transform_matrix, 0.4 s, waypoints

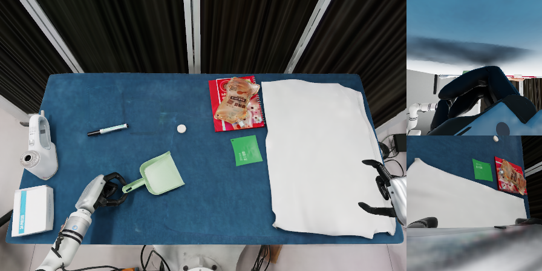R 329 -402 203, 39 63 -68, 85 4 53, 100, tips -30 73 137, -36 156 139, -42 82 97, -58 80 89, -63 82 58. L 344 232 30, 20 -88 -44, 97 24 -3, 21, tips 7 94 117, 23 112 142, 29 81 92, 42 78 76, 60 72 74. Camera 190 -3 854, 38 0 -93, 1 -100 0
right matrix: -0.359 0.850 0.387 0.329 0.778 0.043 0.627 -0.402 0.516 0.526 -0.676 0.203; gripper: 0.100; thumb: -0.030 0.073 0.137; index: -0.036 0.156 0.139; middle: -0.042 0.082 0.097; ring: -0.058 0.080 0.089; little: -0.063 0.082 0.058
left matrix: -0.129 0.970 0.204 0.344 0.420 0.240 -0.875 0.232 -0.898 -0.027 -0.439 0.030; gripper: 0.021; thumb: 0.007 0.094 0.117; index: 0.023 0.112 0.142; middle: 0.029 0.081 0.092; ring: 0.042 0.078 0.076; little: 0.060 0.072 0.074

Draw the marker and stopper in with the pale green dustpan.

left matrix: -0.129 0.971 0.204 0.344 0.421 0.240 -0.875 0.232 -0.898 -0.027 -0.439 0.030; gripper: 0.044; thumb: 0.008 0.091 0.122; index: 0.023 0.120 0.145
